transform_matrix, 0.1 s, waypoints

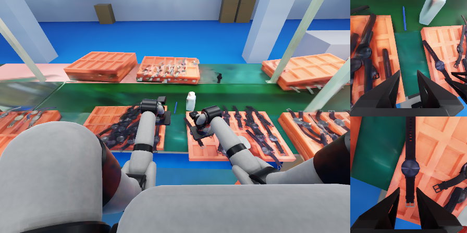R 517 -55 61, 26 11 -96, 37 -93 0, 38. L 584 113 115, 48 -27 -83, -20 -96 19, 39. Base. Camera 64 58 683, 70 1 -72, 0 -100 -2
right matrix: 0.892 0.368 0.262 0.517 0.352 -0.930 0.109 -0.055 0.284 -0.005 -0.959 0.061; gripper: 0.038
left matrix: 0.853 -0.203 0.480 0.584 -0.077 -0.960 -0.270 0.113 0.516 0.194 -0.835 0.115; gripper: 0.039
base: 0.000 0.000 0.000

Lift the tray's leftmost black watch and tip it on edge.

right matrix: 0.902 0.352 0.252 0.520 0.339 -0.936 0.095 -0.057 0.269 -0.001 -0.963 0.051; gripper: 0.037
left matrix: 0.851 -0.206 0.484 0.585 -0.087 -0.963 -0.257 0.113 0.519 0.176 -0.837 0.115; gripper: 0.040
